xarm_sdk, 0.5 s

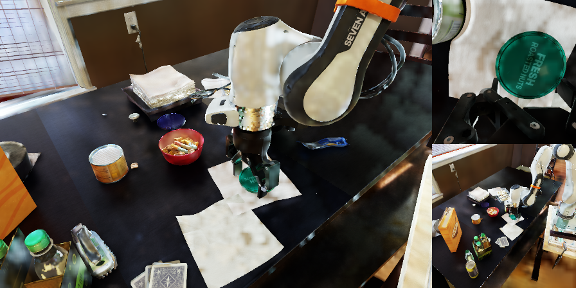R 435 89 29, -1 2 -100, -93 36 2, 81. Camera 219 491 493, 48 -63 -61, -82 -58 -4
arm.set_servo_cartesian([435.4, 88.5, 29.1, 178.9, 0.6, -111.1])
arm.set_gripper_position(790)

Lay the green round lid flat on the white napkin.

arm.set_servo_cartesian([458.0, 77.4, 9.9, 180.0, -0.1, -110.6])
arm.set_gripper_position(398)
